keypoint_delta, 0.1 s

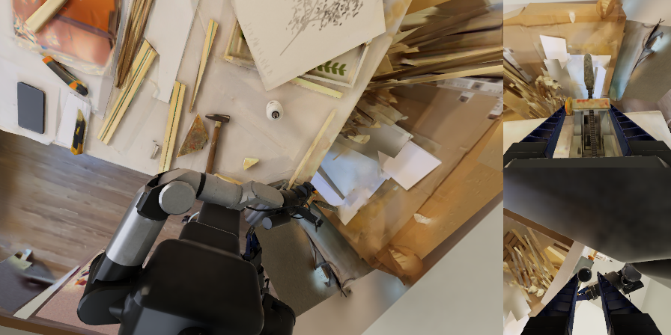R 0 723 -630, -13 31 94, -42 -88 23, 36. L 229 734 -462, 70 63 -33, -43 0 -90, 78. Camera 769, 1 91 -41, 100 -1 0

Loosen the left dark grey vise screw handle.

R502537493469449520516426500 L500500500512500525488500475
